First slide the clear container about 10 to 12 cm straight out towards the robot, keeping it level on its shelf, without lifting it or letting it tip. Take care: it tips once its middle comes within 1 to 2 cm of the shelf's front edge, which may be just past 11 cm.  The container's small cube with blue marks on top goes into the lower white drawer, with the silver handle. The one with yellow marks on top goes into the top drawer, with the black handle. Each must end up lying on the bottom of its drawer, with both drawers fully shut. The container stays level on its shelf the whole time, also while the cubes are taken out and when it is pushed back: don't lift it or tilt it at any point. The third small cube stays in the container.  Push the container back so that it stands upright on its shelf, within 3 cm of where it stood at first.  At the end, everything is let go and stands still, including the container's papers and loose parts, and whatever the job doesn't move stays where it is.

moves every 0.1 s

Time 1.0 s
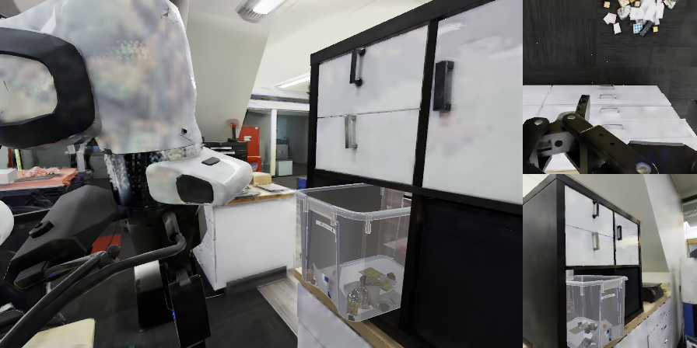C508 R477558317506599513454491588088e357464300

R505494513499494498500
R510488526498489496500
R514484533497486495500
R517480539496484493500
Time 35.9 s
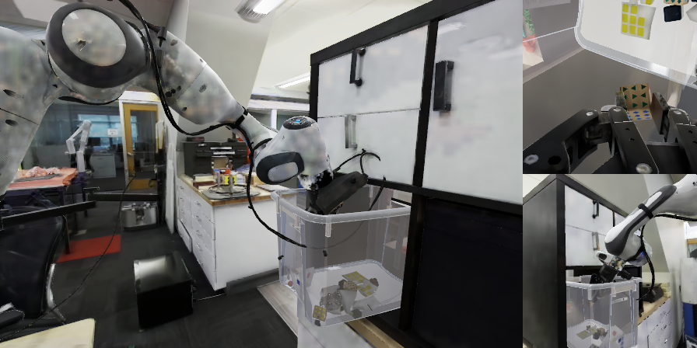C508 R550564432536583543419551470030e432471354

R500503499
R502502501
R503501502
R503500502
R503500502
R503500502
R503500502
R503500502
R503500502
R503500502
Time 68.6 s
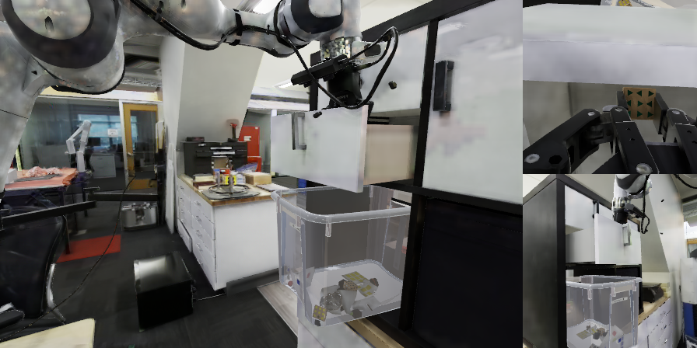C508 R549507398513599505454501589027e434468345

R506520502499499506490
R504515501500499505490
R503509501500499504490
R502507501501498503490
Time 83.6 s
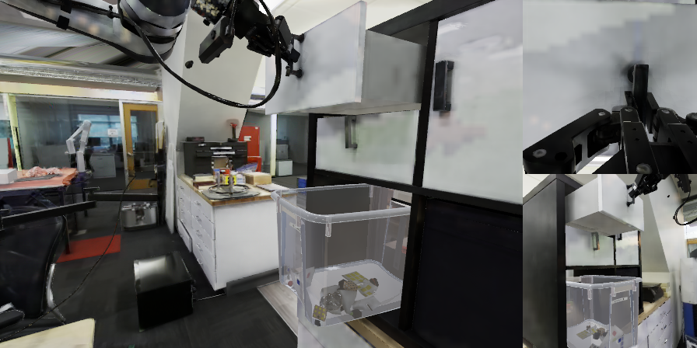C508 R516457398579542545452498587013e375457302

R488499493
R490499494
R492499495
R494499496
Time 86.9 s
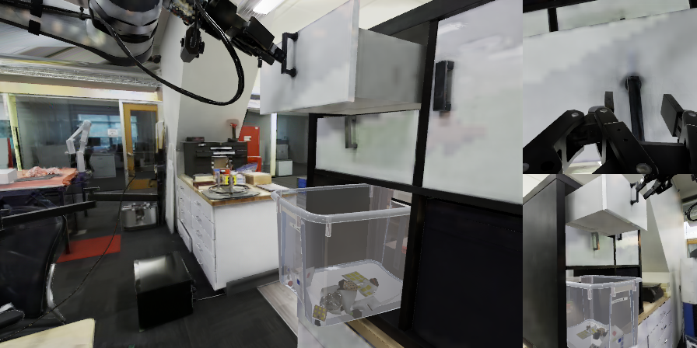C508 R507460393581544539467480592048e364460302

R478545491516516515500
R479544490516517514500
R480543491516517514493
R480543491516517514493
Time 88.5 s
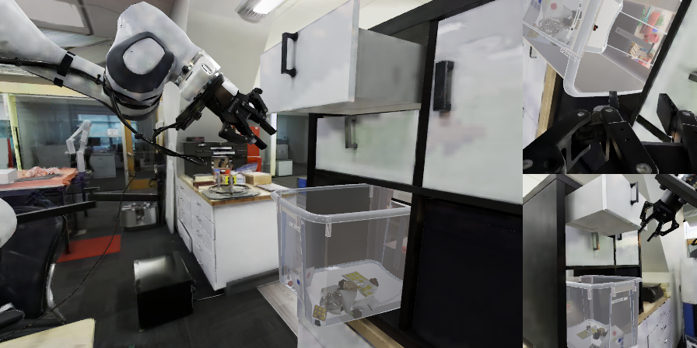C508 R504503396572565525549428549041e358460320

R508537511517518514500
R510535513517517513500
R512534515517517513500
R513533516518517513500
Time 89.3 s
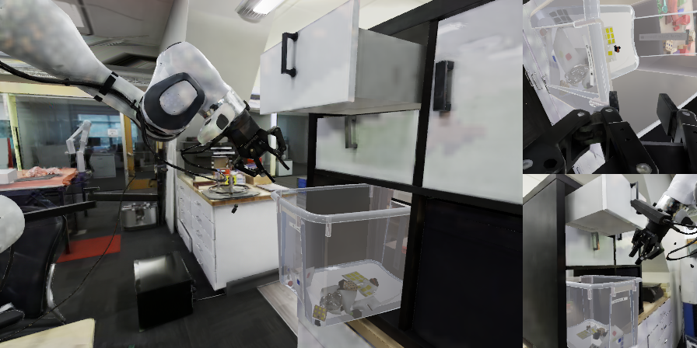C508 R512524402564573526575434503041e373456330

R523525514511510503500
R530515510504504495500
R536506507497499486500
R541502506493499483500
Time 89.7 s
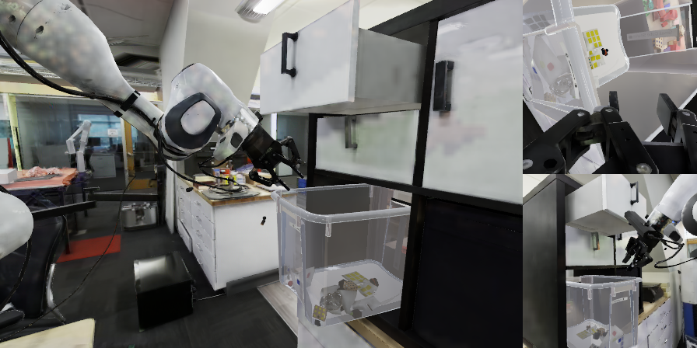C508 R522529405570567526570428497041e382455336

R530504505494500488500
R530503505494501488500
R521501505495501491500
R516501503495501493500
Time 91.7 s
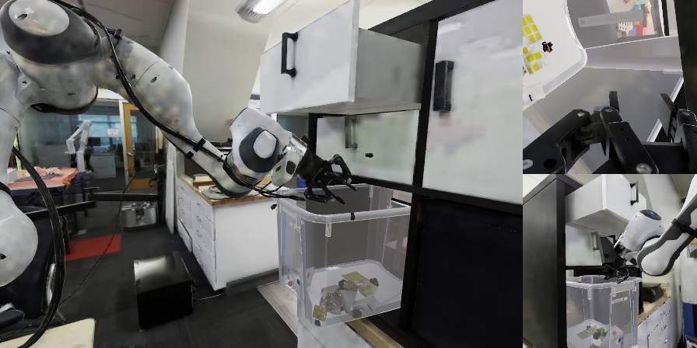C508 R557539412581556513558419488041e408469367

R509519502500504503500
R509520502500504503500
R507519502500504503500
R505517501499503503500
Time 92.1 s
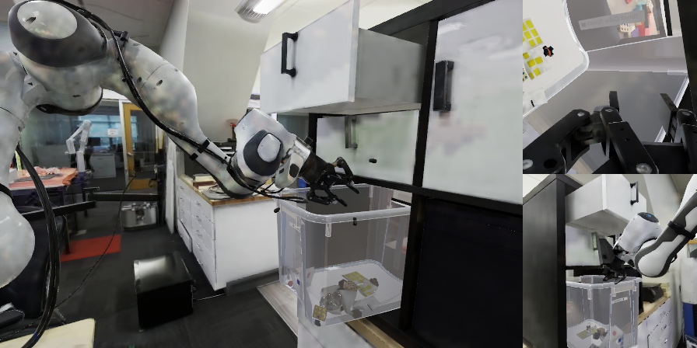C508 R559540413581557514559420485041e410470367

R504515500498503502500
R503514500498503502500e500509512
R502514500498503502500
R501514500497502502500
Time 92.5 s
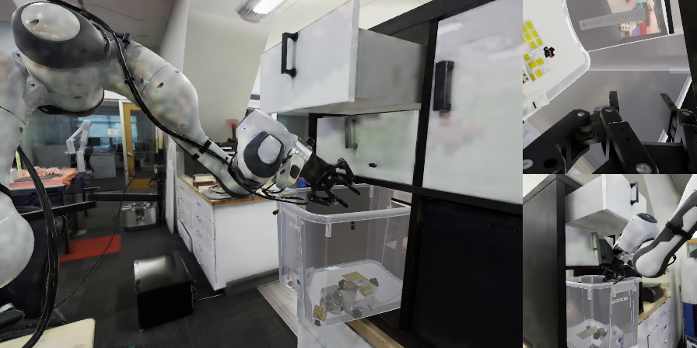C508 R560541413580558513559421483041e411470367

R501512500496501501500
R502508500497501500500
R502503499
hold
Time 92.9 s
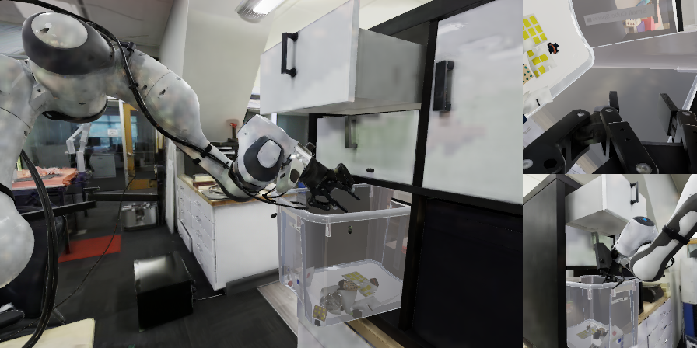C508 R560544413580559510560421485041e411472370

R500498499
R500497498
R499497498
R499498498
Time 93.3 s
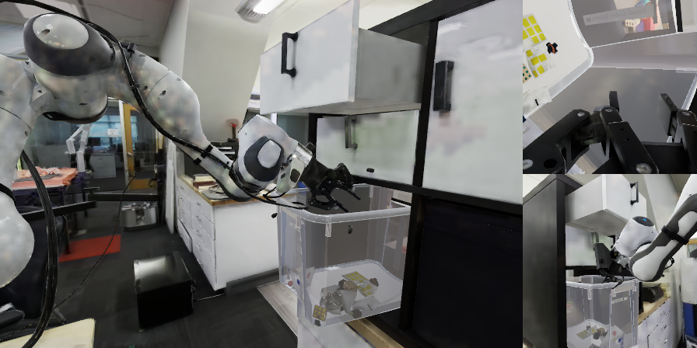C508 R560544413580559510559421485041e411473371

R499498498
R499499499
R498499499
R498499500
R498500500
R498500501
R497500501
R497500500
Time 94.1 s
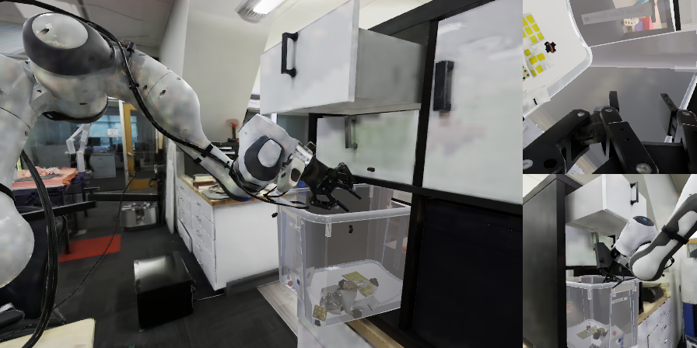C508 R561544413581558510559421485041e411472371

R498501500
R498501499
R499501499
R499501499
R497515505500497507500
R495528510500495514500
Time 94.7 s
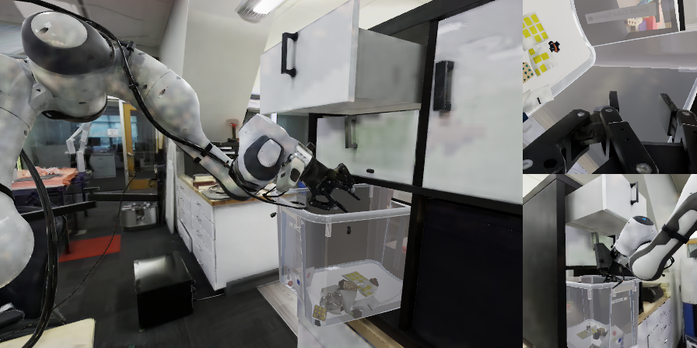C508 R559547413578562510562423486041e411472370

R498528509494496512500
R504517504488497507500
R510507498482500502500
R513507495478501500500
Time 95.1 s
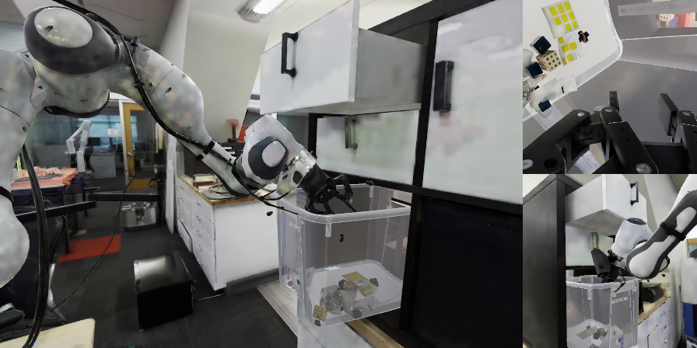C508 R558553413571571504571429496041e414471368

R515508491476503499500
R515509489475504499500
R511510488474505501500
R508509487474505503500
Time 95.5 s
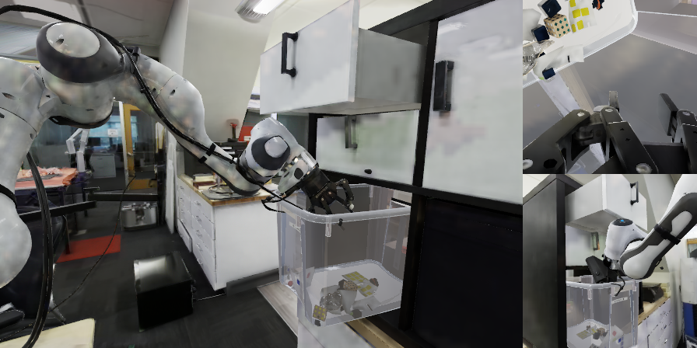C508 R557557409567573486574434509041e413475373

R506508489476504505500
R506507491477503507500e507527523
R507506493479501509500e512526520
R508508495481500510500
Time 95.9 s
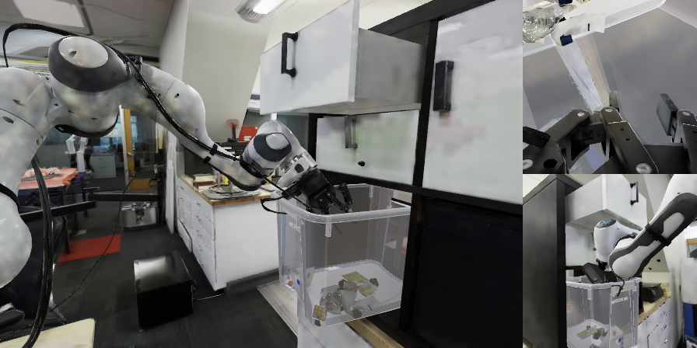C508 R555559405559574470580444519041e413479377

R510511497484500512500
R510514498486500513500
R511517498488500515500
R511520499490500516500
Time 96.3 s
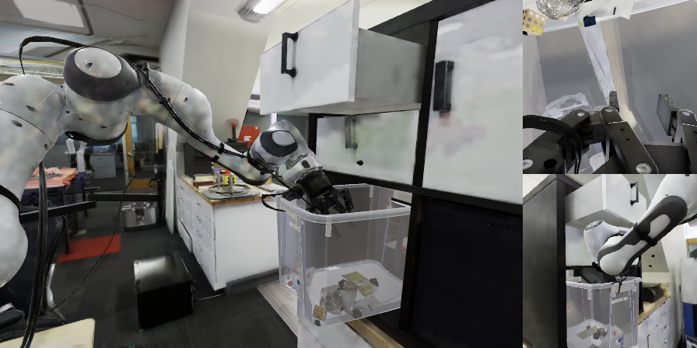C508 R553561403547577457588462527041e418484379

R512525499497502516500
R512530500503504516500
R510532499511506514500
R507532499516507512500
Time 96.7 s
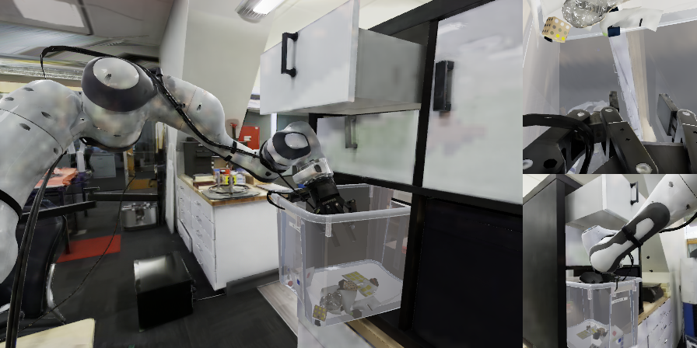C508 R553569401531586459595476522041e426487378

R503530500520509510500e521502489
R499526501521509509500e516498488
R498518503516507506500
R496515503515506506500
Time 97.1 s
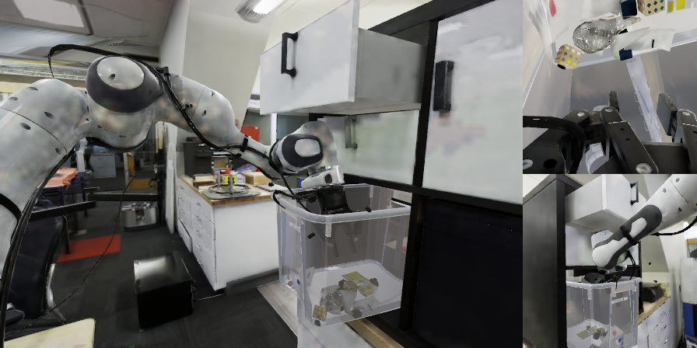C508 R553574401521594472598481511041e430487376

R495514504515506506500
R495514503515507507500
R498511500512506505500
R497510500511506505500
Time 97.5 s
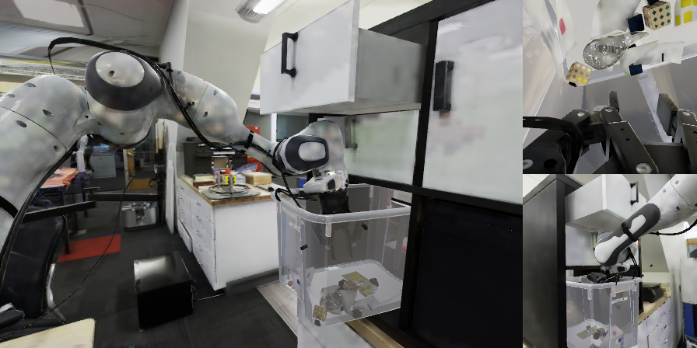C508 R551578402514597482599486503041e432486373

R496510502511507506500
R494511504512508508500
R495510503510507508500e510504496
R499507501507505505500e507504498
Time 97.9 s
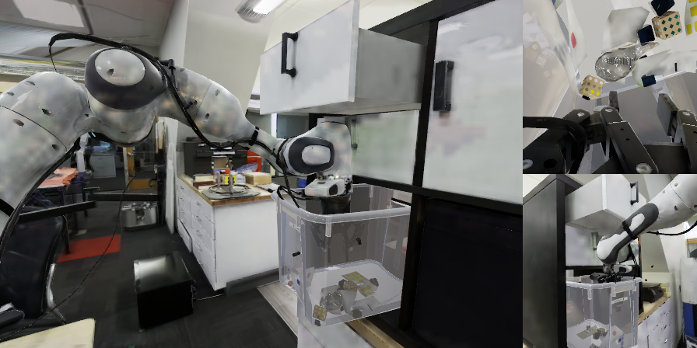C508 R548580403506599491600493496041e433485371

R502504500504503503500
R505503499502502501500
R505503498
R506503497
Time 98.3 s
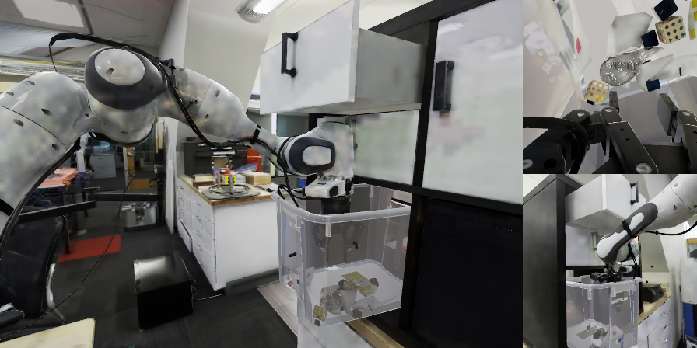C508 R548580403504600495600496494041e434485371

R506503497
R506503498
R505503500
R503503501
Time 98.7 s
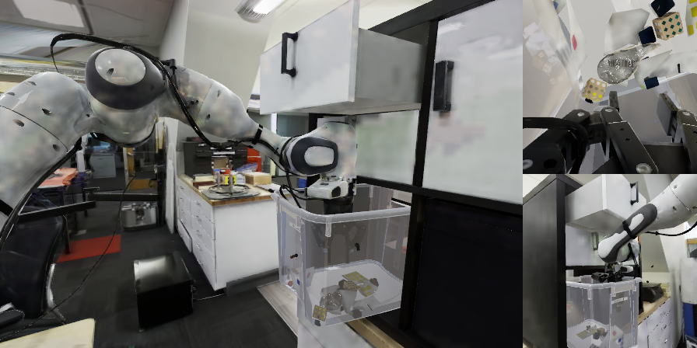C508 R549580402504600495600496493041e435485370

R502503502
R501502502
hold
hold
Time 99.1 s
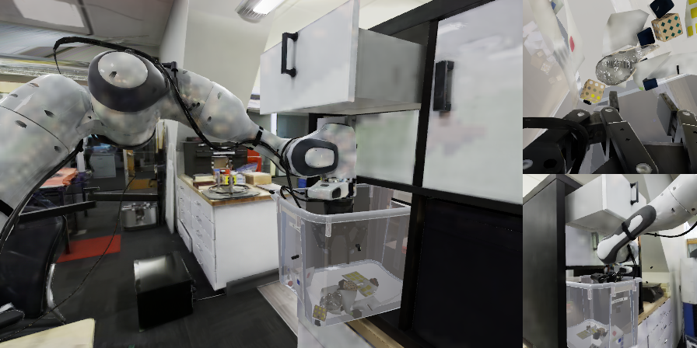C508 R549581403504600495600496493041e435486371

hold
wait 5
R498502505504506504500
R496505509507512508500
R497508512509517510500
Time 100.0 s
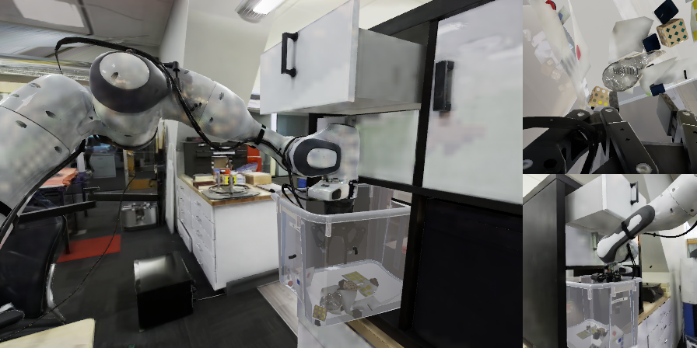C508 R547582405498600500599501487041e437487370

R499510514508520511500
R500516515506522510500e515526509
R499520517504523509500e512529513
R500529513500520506500
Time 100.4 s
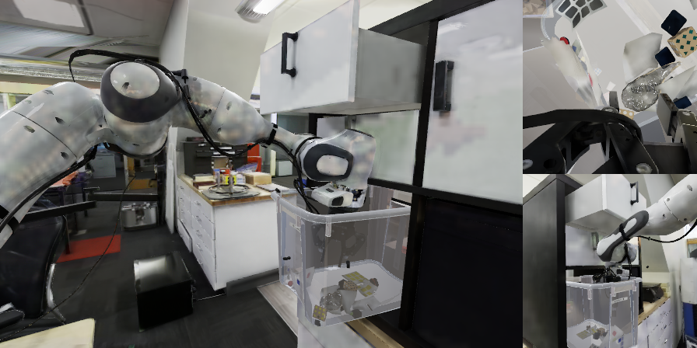C508 R545585409487599511593516467041e441492370

R500535508496518504500
R501537501493512502500
R502536496493507500500e500529520
R502531491493501499500e498526519
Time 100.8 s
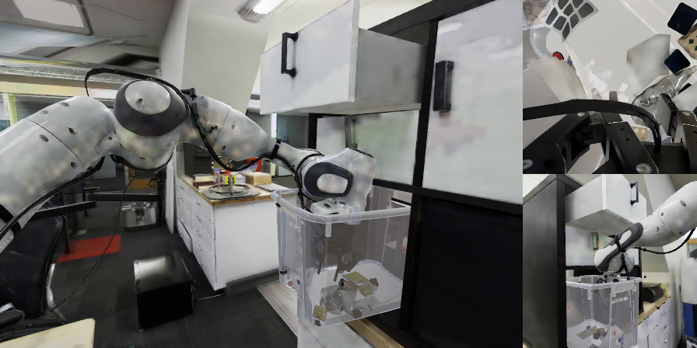C508 R544597410484598510588519457041e443498373

R502526488493497499500
R499519485493492500500
R498514484493490501500
R497508482493489501500
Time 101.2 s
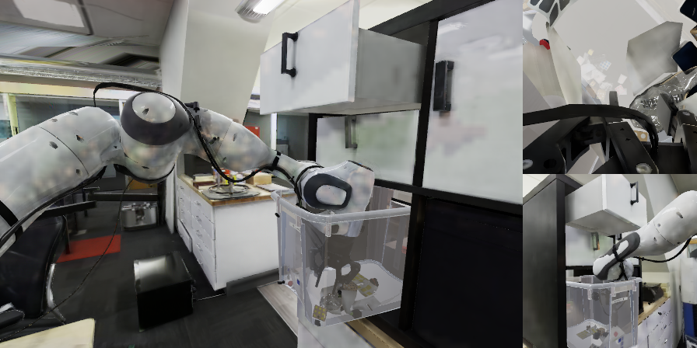C508 R542604408481598505590519462041e443503376

R497505480493488501500
R499501482494491500500e496510509
R498500482494491501500e495510509
R498500484494492501500
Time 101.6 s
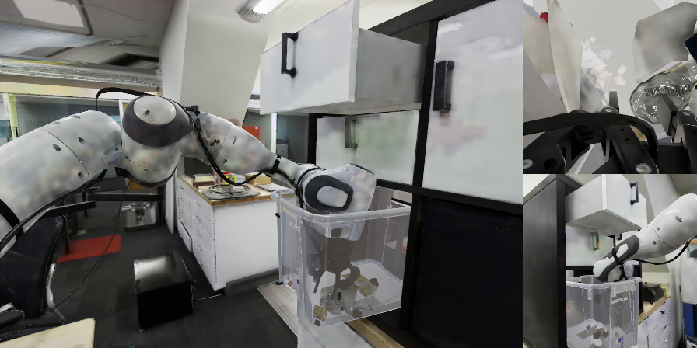C508 R540605404478598501593521470041e443505377

R498501487494493501500
R498501488495493500500
R498500487495493500500
R497499486495493501500
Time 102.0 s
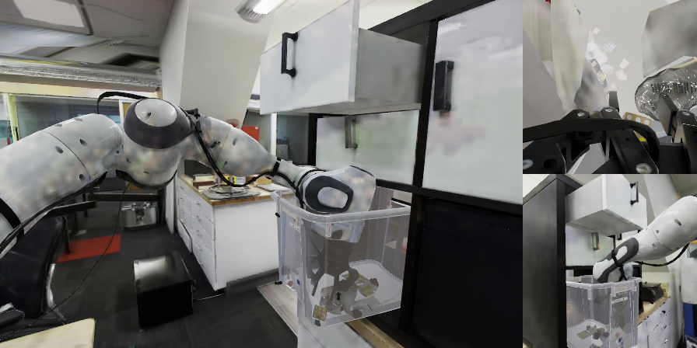C508 R539606403475597499594524475041e443506378

R498498486495494500500
R500497487494496499500e495506507
R502497488494497498500e495506507
R503497490495498498500
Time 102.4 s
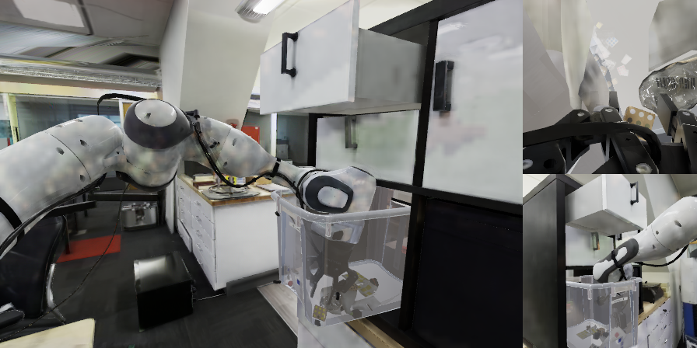C508 R538606401474596497594525477041e443507378

R503498493496498498500
R503498493496499498500
R503498494497499499500
R502498496
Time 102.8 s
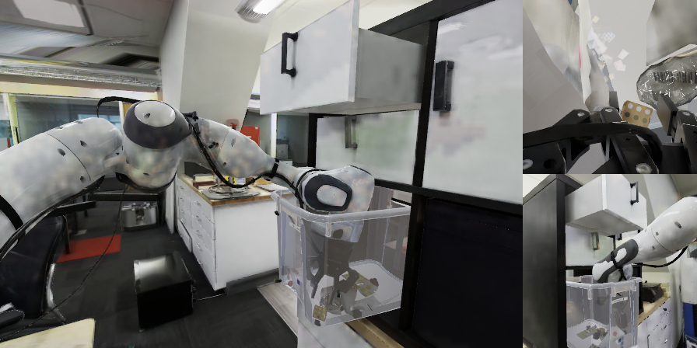C508 R538606400475597493595523478041e442507379

R501499498
hold
hold
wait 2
Re504488490
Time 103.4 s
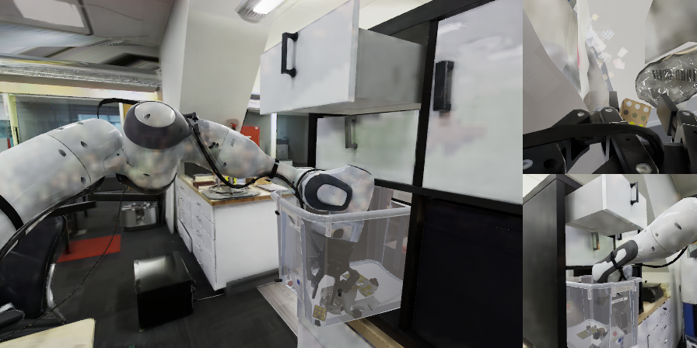C508 R538606399475597492595523478041e443507379

Re510479480
Re513475475
R501495505503502499500
R501492505503502499500
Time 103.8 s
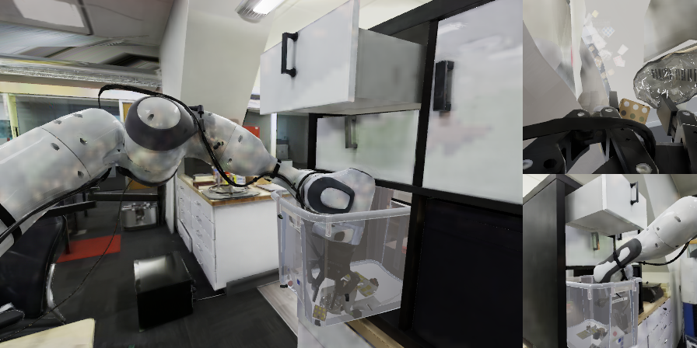C508 R539607398475596491595523479041e446505375

R499493504
R497499502
R495505501
R496507499
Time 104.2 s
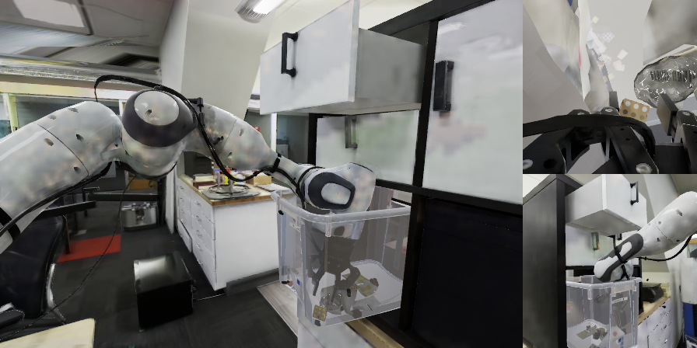C508 R539605400475597494595523478041e446502373

R498506497
R500503497
R501500498
hold
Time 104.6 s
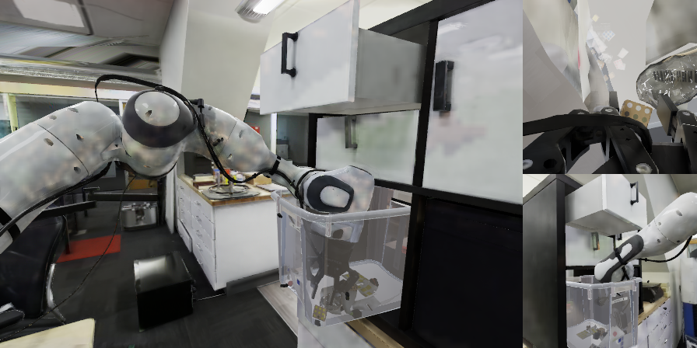C508 R538606399475597493595523478041e446502373

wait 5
R501501498
R501504496498498500500
R500506495497498500500
R499508493497497500500e496512511
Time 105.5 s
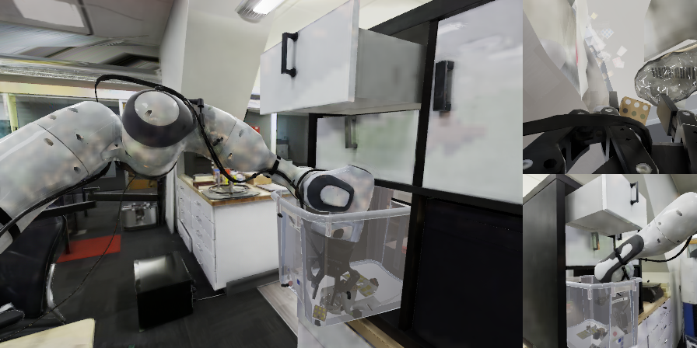C508 R539606398476597491595522478041e445502373

R498510493497497501500e495514513
R496512494497497501500
R495514498498498502500
R495514499500498503500
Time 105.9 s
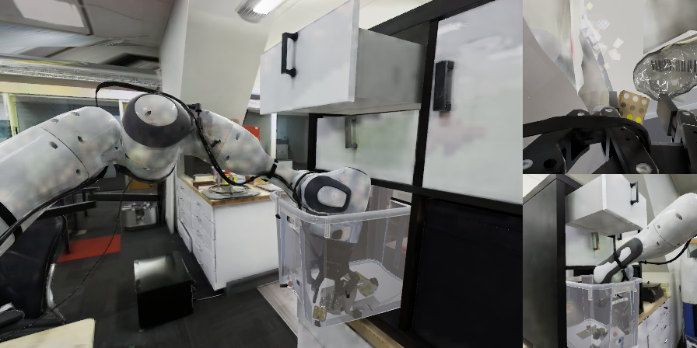C508 R538607397477596487596520479041e444504376

R496513500501498504500
R496512499502498504500
R497512500502499505500e503519507
R497512500502499505500e503520507
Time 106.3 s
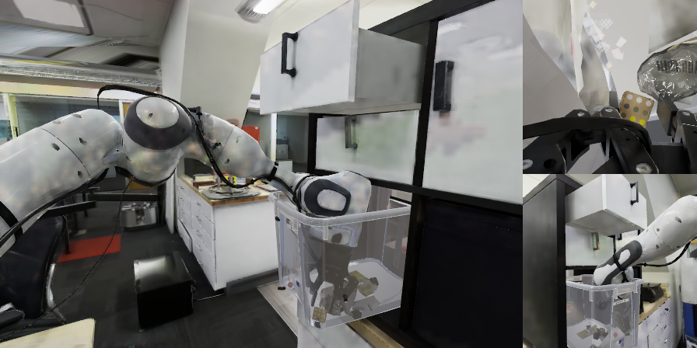C508 R537609396475596487595522479041e444505377

R499510501501498504500
R500509503501498503500
R500508505501498502500
R500507505
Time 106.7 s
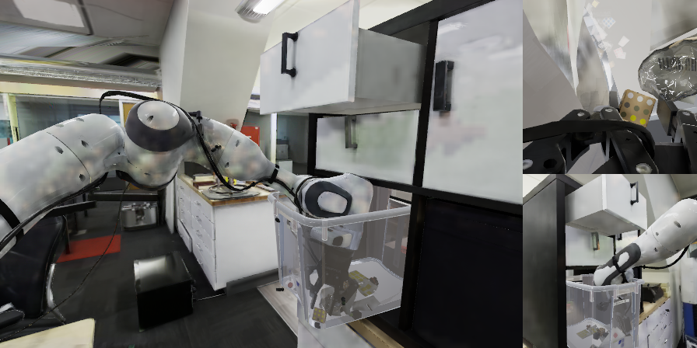C508 R537610395474596487595523479041e444507378

R500506505
R501505503
R501504502
R501503500
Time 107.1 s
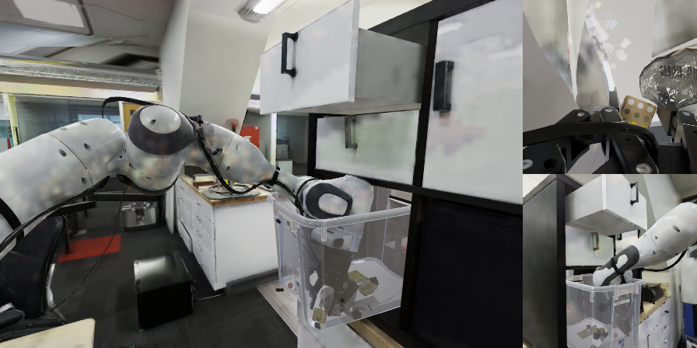C508 R537611396473595488595525480041e444509378

hold
hold
R500498500
R500498500
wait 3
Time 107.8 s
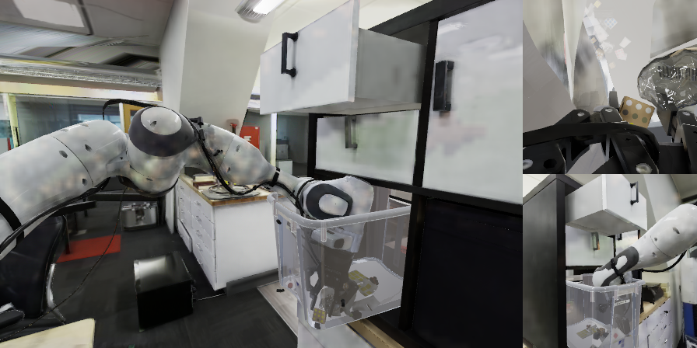C508 R537612396473595487595525481041e445510378

R499499500500500500460
R499499500500500500460
R499499500500500500462
R499499500500500500471
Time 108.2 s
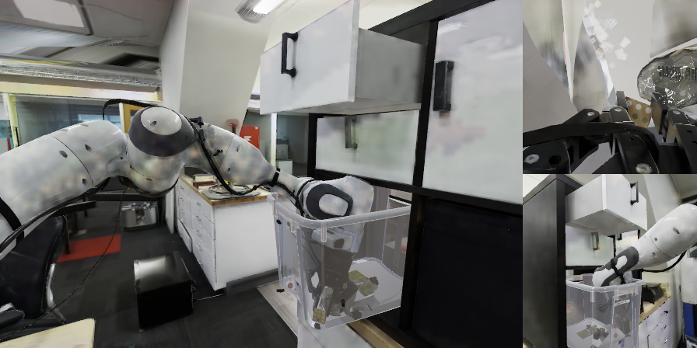C508 R537612396473595487595525481028e445510378

R499499500500500500472
R499499500500500500472
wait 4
R500496501
R501493501500501499490
R502490502501501498490
R503488503501502497490
R503487505502503498490
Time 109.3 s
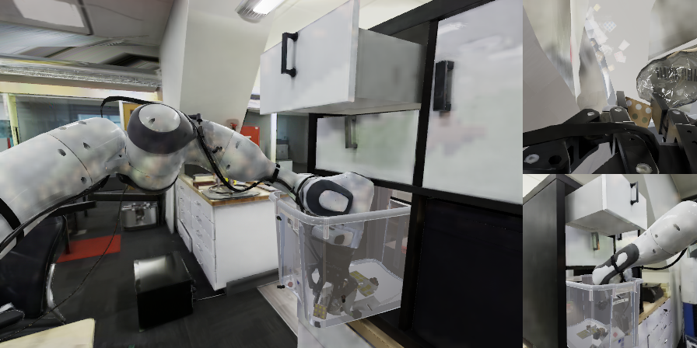C508 R538609397473596489595524481028e444508378

R503487507503504498490e494496503
R507485511504507496490e493496504
R510484513504509495490
R512486513504511494490
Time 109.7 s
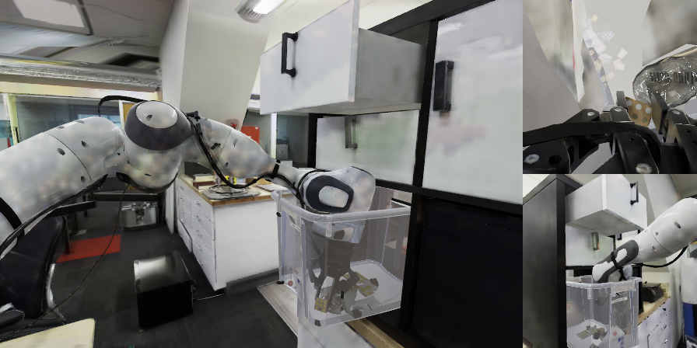C508 R539606400475597494595523477028e443507378

R512491515503513494490
R513493516503514493490
R514494517503514492490
R514491518504514492490
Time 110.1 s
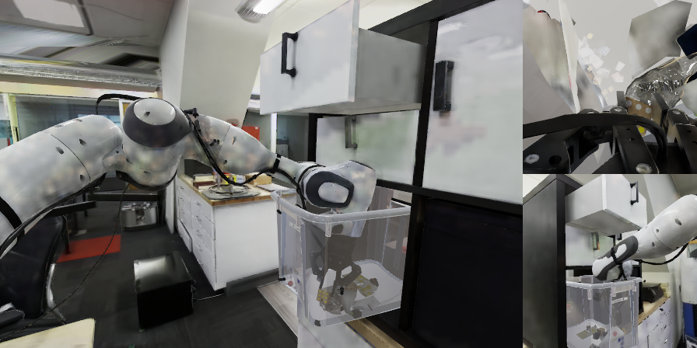C508 R542603404479598500593520468028e443506378

R513488519504515492490
R511480517505513493490
R509474515505512494490
R507467509505506496490e490488502
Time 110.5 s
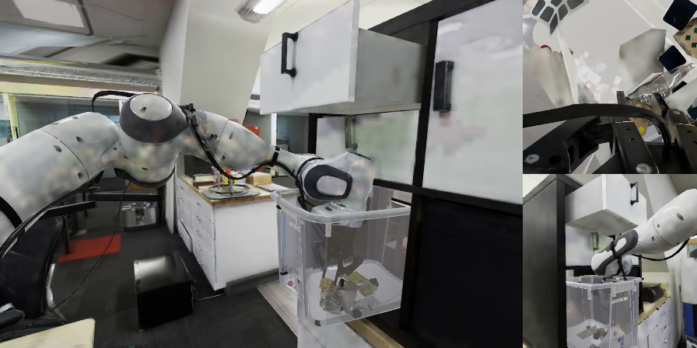C508 R545598409485599506590516459028e442504378

R505463503504500497490e491486500
R503466495502491496490
R501469490499484495490
R500477486496480492490
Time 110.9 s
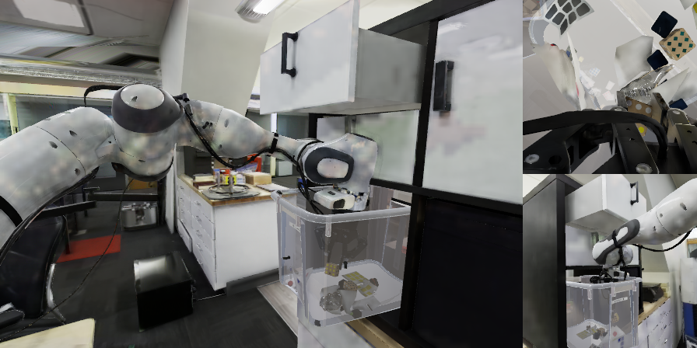C508 R548586409489599508594513467028e440500378

R498483483493478490490
R499488485490478488490
R500490487489479486490
R502491490486481485490
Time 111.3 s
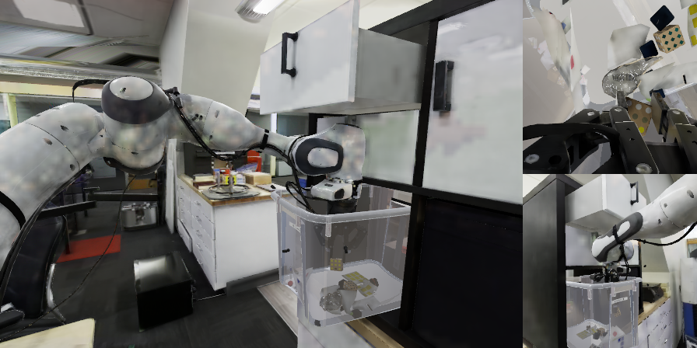C508 R549581406499600499599501488028e434497380

R504490492484482485490
R507488495481483486490
R510487497479484487490
R515486498478484488490
